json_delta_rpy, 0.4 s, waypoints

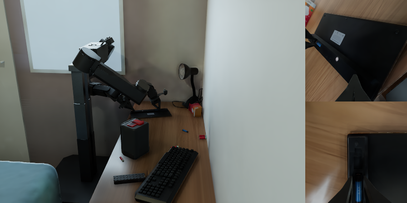R 403 131 32, 38 11 -92, 27 -96 -1, 16. L 225 79 32, 79 -13 -60, -53 -64 -56, 0. Camera 562 -1829 799, -10 93 -34, 99 10 0

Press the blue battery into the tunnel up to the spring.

{"right": {"position": {"x": 5.9, "y": 1.9, "z": 3.1}, "rotation": {"roll": 0.2, "pitch": -0.3, "yaw": 0.6}}, "left": {"position": {"x": -0.9, "y": -0.3, "z": -4.8}, "rotation": {"roll": 0.4, "pitch": 1.1, "yaw": 0.1}}}
